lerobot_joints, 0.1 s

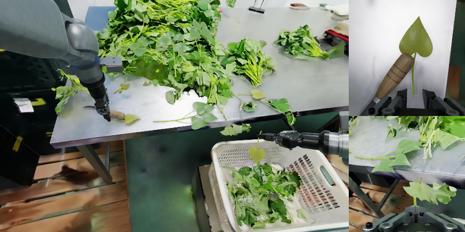R joints -127 13 78 105 75 -22 -39, 406 -321 54, 50 65 -58, 55 -75 -36, 1. L joints 108 73 -44 -87 -82 20 42, 511 227 40, 0 -2 -100, -98 -21 0, 24. Camera 105 41 556, 62 -10 -78, -7 -100 7
{"right_j1.pos": -127.2, "right_j2.pos": 12.9, "right_j3.pos": 78.0, "right_j4.pos": 105.5, "right_j5.pos": 75.2, "right_j6.pos": -22.4, "right_j7.pos": -39.0, "right_grip.pos": 1, "left_j1.pos": 108.3, "left_j2.pos": 72.6, "left_j3.pos": -44.3, "left_j4.pos": -87.5, "left_j5.pos": -81.6, "left_j6.pos": 20.4, "left_j7.pos": 42.2, "left_grip.pos": 24}

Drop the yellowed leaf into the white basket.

{"right_j1.pos": -128.4, "right_j2.pos": 14.2, "right_j3.pos": 78.5, "right_j4.pos": 102.7, "right_j5.pos": 70.3, "right_j6.pos": -20.9, "right_j7.pos": -42.3, "right_grip.pos": 1, "left_j1.pos": 108.4, "left_j2.pos": 72.5, "left_j3.pos": -44.4, "left_j4.pos": -87.5, "left_j5.pos": -81.5, "left_j6.pos": 20.5, "left_j7.pos": 42.2, "left_grip.pos": 25}
